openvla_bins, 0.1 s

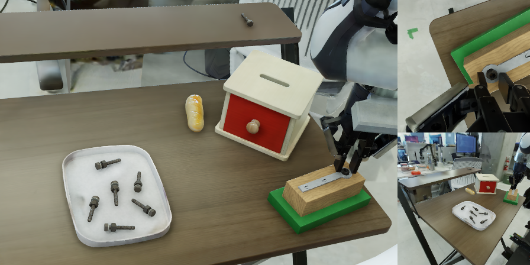R 247 53 978, -14 76 63, -99 -9 -12, 24. Camera 690, 15 -76 -63

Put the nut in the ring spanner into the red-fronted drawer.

128 129 128 128 129 129 0
